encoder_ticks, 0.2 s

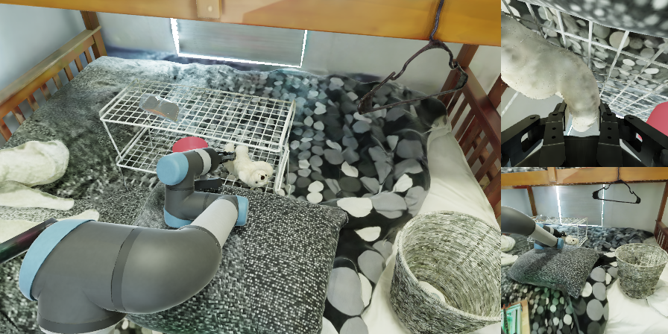R joints -127 -45 84 -185 -109 166, 714 -476 220, 43 -73 -52, 65 65 -38, 32. Camera 10 -155 938, 61 -36 -71, -49 -87 1
599,1534,3003,-61,811,3932,32

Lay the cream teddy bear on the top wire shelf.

596,1530,3004,-62,823,3923,0
